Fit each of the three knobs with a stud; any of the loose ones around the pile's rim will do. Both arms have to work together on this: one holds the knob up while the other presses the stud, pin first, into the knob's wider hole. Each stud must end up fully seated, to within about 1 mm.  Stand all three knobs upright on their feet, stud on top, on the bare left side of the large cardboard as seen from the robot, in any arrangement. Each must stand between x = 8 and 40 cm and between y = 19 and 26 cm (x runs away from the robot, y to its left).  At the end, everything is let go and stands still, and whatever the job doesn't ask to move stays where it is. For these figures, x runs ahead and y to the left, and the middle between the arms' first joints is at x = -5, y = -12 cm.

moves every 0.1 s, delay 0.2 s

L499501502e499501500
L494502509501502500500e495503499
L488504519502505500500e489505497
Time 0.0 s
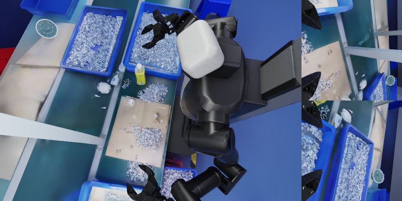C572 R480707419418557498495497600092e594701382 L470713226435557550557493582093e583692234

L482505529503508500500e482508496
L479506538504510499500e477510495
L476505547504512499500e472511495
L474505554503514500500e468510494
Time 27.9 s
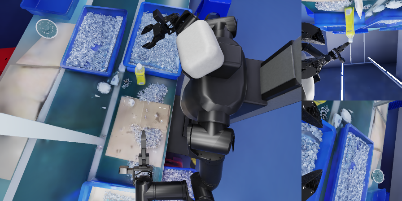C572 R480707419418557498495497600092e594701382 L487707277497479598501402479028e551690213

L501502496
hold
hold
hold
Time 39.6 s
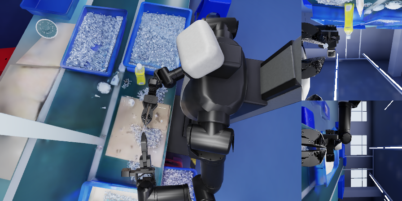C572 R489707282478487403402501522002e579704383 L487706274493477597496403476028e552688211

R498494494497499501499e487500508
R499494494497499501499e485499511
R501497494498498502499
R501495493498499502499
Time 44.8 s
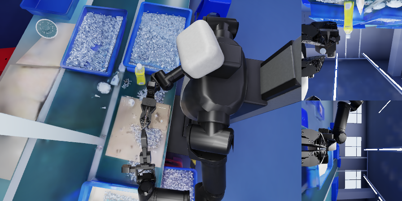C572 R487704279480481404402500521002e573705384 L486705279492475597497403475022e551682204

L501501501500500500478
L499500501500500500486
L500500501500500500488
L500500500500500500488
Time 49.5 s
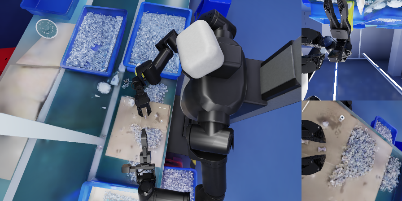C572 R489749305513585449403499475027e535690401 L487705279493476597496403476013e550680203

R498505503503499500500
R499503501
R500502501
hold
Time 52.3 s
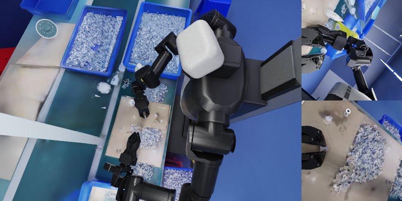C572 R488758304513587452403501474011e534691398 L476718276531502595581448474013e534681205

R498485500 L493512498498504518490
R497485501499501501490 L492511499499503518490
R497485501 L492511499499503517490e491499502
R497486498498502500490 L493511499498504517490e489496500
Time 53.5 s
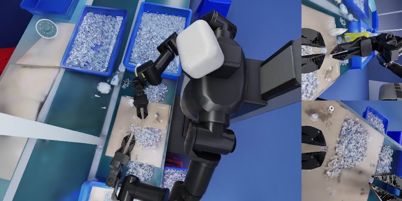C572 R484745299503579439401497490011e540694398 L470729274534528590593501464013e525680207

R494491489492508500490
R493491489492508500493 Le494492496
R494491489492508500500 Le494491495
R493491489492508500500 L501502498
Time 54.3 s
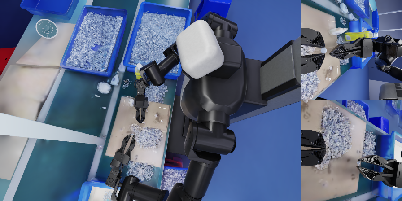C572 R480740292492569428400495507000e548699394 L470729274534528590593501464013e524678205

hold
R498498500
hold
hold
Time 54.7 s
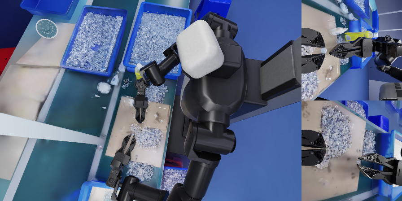C572 R480740292491568427400496508000e548699393 L470729274534528590593501464013e524677205

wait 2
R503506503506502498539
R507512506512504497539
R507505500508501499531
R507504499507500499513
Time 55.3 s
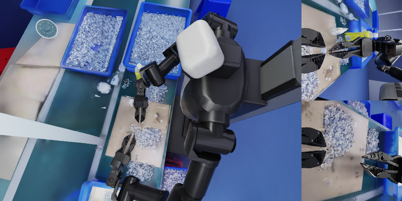C572 R480743294490575434401498512026e546699392 L470729274534528590593501464013e524677205

R505508504509502498500
R507507501509502498500
R504504500505501499500
R504502500504500500500
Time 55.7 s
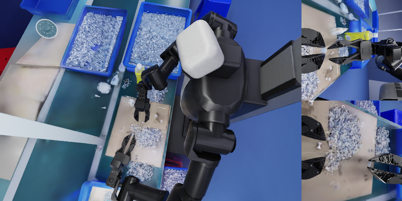C572 R482746295491582443401499515038e542698390 L470729274534528590593501464013e524677205

R504504502505501499500
R505504500505501499500
R504505501505501499500
R503506503505501499500e489495497
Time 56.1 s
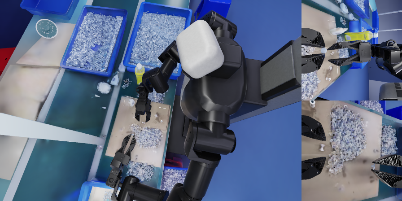C572 R484747295491585448401499516038e539697388 L470729274534528590593501464013e524677205

R502505502505501499500
R501502502
hold
hold
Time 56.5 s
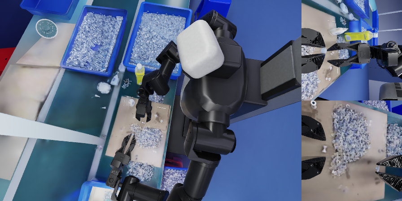C572 R485749296492588453401500517038e536696386 L470729274534528590593501464013e524677205

hold
hold
R500501500500492500484
R500502500501485501484
R497503504502483501487
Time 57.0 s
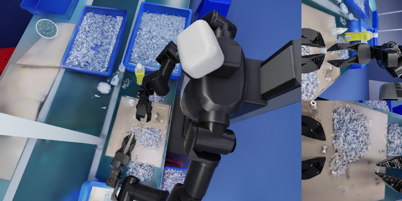C572 R486748295494588452401500512035e534694387 L470729274534528590593501464013e524677205

R498503502502482501495
R496503503502483501500
R498502503502483501500
R497502503502483501500
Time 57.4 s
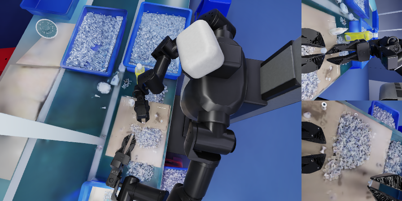C572 R485749295506588454401499486022e527689391 L470729274534528590593501464013e524677205

R497503503502482501500
R497503502502483501500
R497502501502483501500
R498502501502482501500
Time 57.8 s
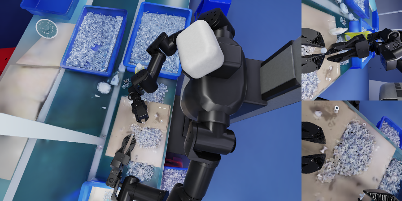C572 R485750295516590458408498461022e521684391 L470729274534528590593501464013e524677205

R497502501502483501500
R497502501502483500500
R498501501502483500500
R497502501501483501500
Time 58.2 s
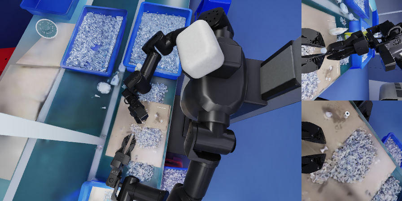C572 R485750295525590466422498438022e515679388 L470729274534528590593501464013e524677205

R497502500501482501500
R497502501502483501500
R497501500502483501500
R498502501502483500500
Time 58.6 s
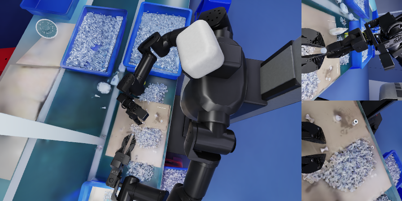C572 R484750295532591475441498419022e510674382 L470729274534528590593501464013e524677205

R497502501502483500500
R497501501501490500500
R497501500
hold
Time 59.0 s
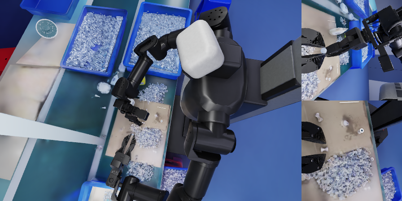C572 R484751296536592484459499409022e507671376 L470729274534528590593501464013e524677205

hold
hold
hold
R501504499500501501500 L499499500499500500490
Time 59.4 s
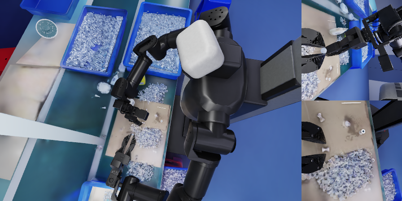C572 R484751296536592483459499409022e506670375 L470729274534528590593501464013e524677205

R501509498501502502500 L499499501
R503511499
R504511499501501501500
R502510499 Le496493496
R502509499 Le495492496
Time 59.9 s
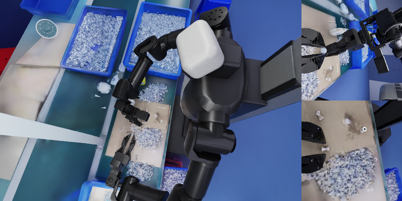C572 R484755295533593484457499410022e507671375 L470729274534529590593500464013e524677205

R502509499 L501501498
R501509499
R500505499
R500501498
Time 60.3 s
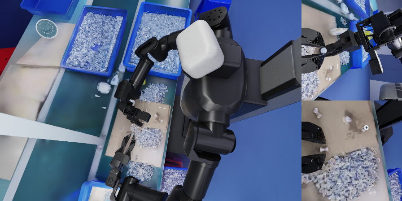C572 R485758296532593484457499410022e508673375 L470729274534529589593501464013e523675204

R499500498500500500478
R499500498500499500478
R500500499500499500486
R500500499501500499490
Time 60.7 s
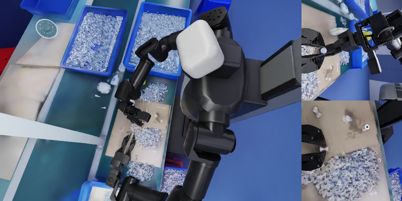C572 R485759296532593483457498410011e508673375 L470729274534529589593500464013e523675204

R500500499501500499490
R500500499500499499490
hold
hold
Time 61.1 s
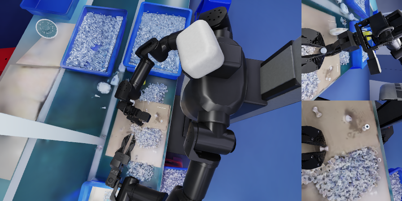C572 R485759295532593483457498410011e508673375 L470729274534529589593500464013e523675204

hold
hold
R499495500
R499489499
R499486499
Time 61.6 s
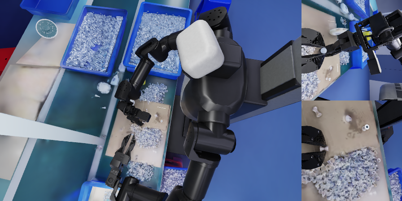C572 R485758295533593483457499410011e508673375 L470729274534529589593500464013e523675204

R499485499
R499486500500501501490
R499486500 Le496494497
R499486499498503500490 Le496493497
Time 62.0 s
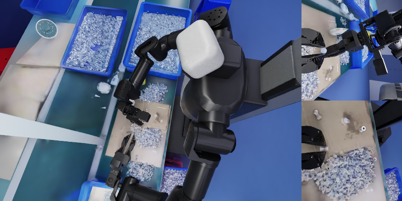C572 R485753295532593483456499410011e508672376 L470729274534529589593500464013e522675204

R497487498497507499490 L501502499
R496490497496511498490
R498491495494513498490
R498492495493515497490
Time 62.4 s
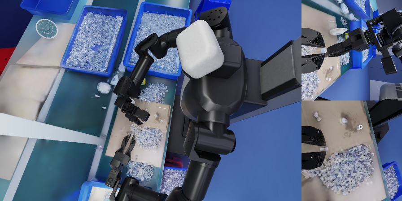C572 R483748294531592477447497415011e508672381 L470729274534529589593500464013e521674203

R497493494493516497490
R497493494493516497490
R498493494493516497490
R497493494493517497490
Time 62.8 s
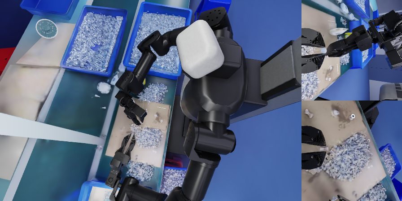C572 R482745292528588461429492430011e512676387 L470729274534529589593500464013e521673203

R498492493493517497490 Le497494497
R498492493492517497490 Le496494497
R498492494492516497490
R498493495493516497490e515510511
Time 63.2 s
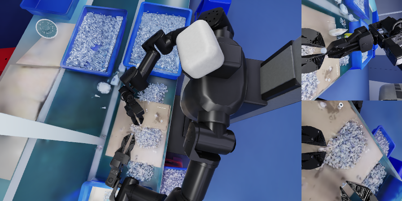C572 R479742289519582447413489452011e518681392 L470729274534529589593500464013e521673203

R497492493493517498490
R497492494493516498490
R499492494493515497490
R499495497495510498490
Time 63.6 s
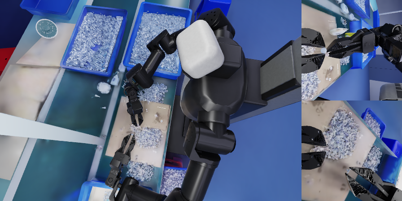C572 R477740287507576436404488476011e525685395 L470729274534529589593500464013e520672203

R500495496496509498490
R497495496496511498490
R499494495495510498490
R500494495495509499490
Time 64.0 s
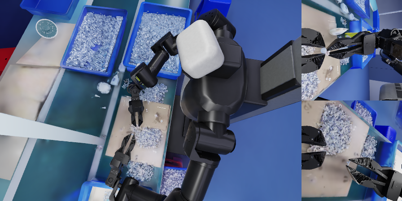C572 R476738286498572431401490493011e531690395 L470729274534529589593500464013e520672203

R499495495495509499490
R499495496496509498490
R499496497497508498490 Le497495498
R500494495496507499490 Le497495498
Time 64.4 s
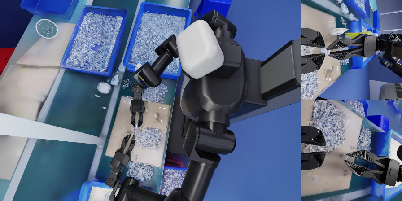C572 R475737285489568428401493508011e536694394 L470729274534529589593500464013e520672202

R500496496496506499490
R500496496497506499490e507503499
R499496497497506499490e506503499
R499495497497506499490
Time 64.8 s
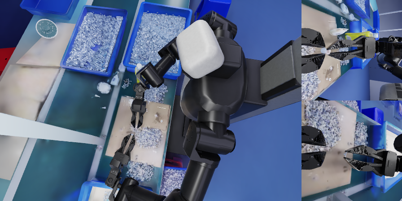C572 R474736284483565426402495518011e541696392 L469729274534529589593500464013e519671202

R500498498498504499490
R500496496498504500490
R498495497497506500490
R499495497497506499490
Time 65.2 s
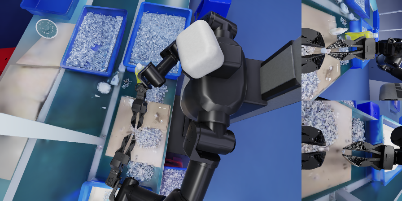C572 R473735283478563426403496525011e543698391 L470729274534529589593500464013e519671202

R499496497497506499490e507503497
R499495496497506499490
R500497498498504499490
R500497498
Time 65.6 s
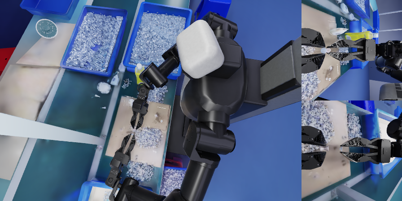C572 R473734282472561426406499534011e546699389 L470729274534529589593500464013e519671202

R500498499
R500498499
R500498499
R500498499
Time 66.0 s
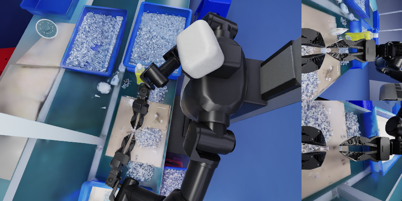C572 R473733282471560426407500536011e547700389 L470729274534529589593500464013e519671202

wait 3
L501499504
L502499507
L504499508
L505502507
L505504506
L504505505
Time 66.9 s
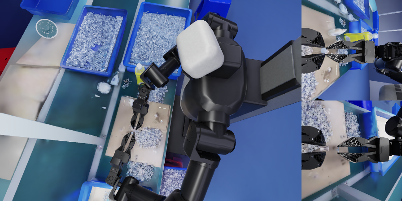C572 R473733282471560426407500536011e547700389 L470728277534529590594501465013e519670202

L503503504
L503503504
L503503504
L504504505
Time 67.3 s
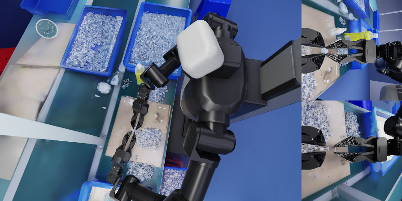C572 R473733282471560426407500536011e547700389 L470729278534529590594501465013e520671202

L503504505
L503504504
L503503504
L503503504
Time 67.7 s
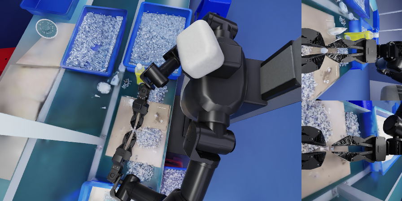C572 R472733282471560426407499536011e547700389 L471730279534529590593501464013e520671202

L502504504
L502503503
L502503503
L502503503
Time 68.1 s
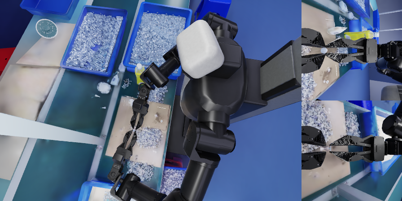C572 R472733282471560426407499536011e547700389 L472731281534529589593501464013e520672203

L502504504
L502503504
L502502503
L502502503
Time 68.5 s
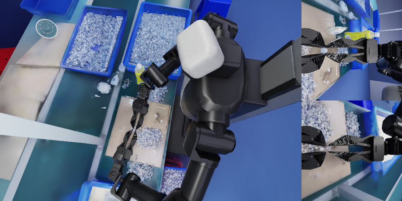C572 R472733282471561426407500536011e547700389 L472731281534529589593501464013e520672203

L502502503
L502502502
L501501501
L501500500
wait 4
L501501501
L502502502
L502502503
L502503504
L502502504
L502502503
L502501503
L502501503
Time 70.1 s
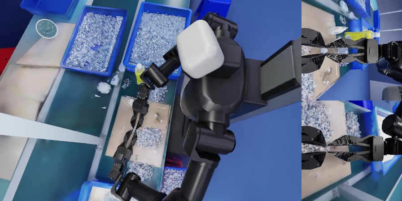C572 R473734282471561426407500536011e547700389 L472732281534529589593500465013e520672203

L501500501
L500499500
L501499500
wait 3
R500499500500500501517
R500499500500500501517
R500500500500500500514
R498502503500501500505
